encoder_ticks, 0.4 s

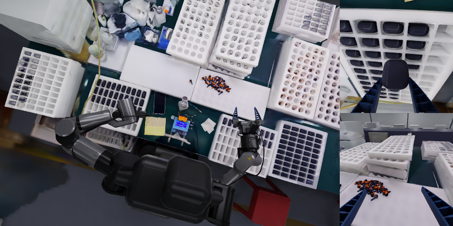R joints 7 -12 -30 -120 113 -51 42, 435 -322 225, 93 25 -26, 26 -96 1, 101. L joints -30 82 -42 -134 -120 -89 -62, 250 352 134, 6 24 -97, -100 -4 -7, 46. Camera 245 76 1287, 5 1 -100, 27 -96 1
2125,1911,1702,681,3331,1466,2530,101,1705,2980,1568,526,688,1033,1337,46

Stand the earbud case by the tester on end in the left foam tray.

2125,1911,1702,681,3331,1466,2530,101,1596,3023,1356,501,612,1033,1277,0
